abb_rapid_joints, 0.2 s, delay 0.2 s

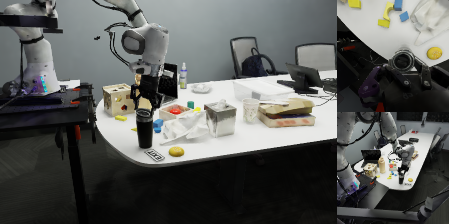R joints -33 34 -5 -117 3 138 86, 418 -327 162, -17 13 -98, 77 -60 -22, 70. Camera 231 -1378 559, 25 90 -35, 96 -27 0
MoveAbsJ [-33.3,33.9,-4.9,-116.8,3.3,138.4,86.2], vmax, fine, tool0;
g_MoveTo 69.6;

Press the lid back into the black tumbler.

MoveAbsJ [-33.2,33.4,-4.6,-122.6,4.0,149.6,86.5], vmax, fine, tool0;
g_MoveTo 57.9;
